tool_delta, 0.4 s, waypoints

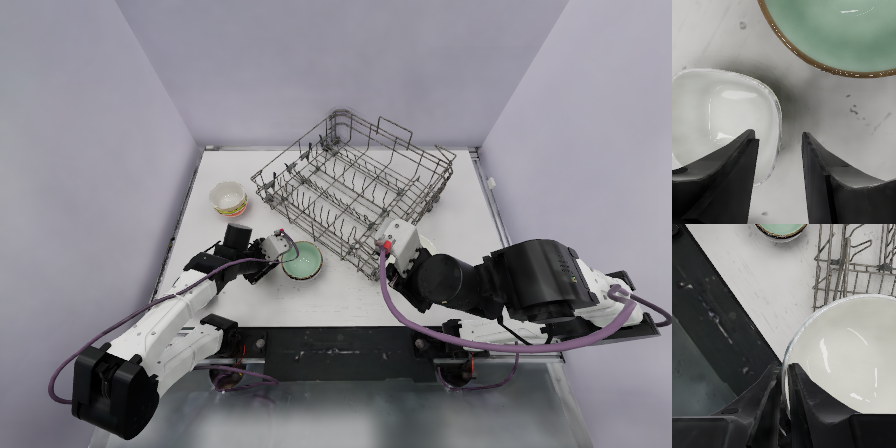R 107 500 175, -57 69 46, 57 -8 82, 4. L -214 777 314, 35 83 43, 58 17 -80, 30. Camera 853, 0 86 51, 100 0 0

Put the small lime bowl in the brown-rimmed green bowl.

R500500500500500500496 L491501521501502502501
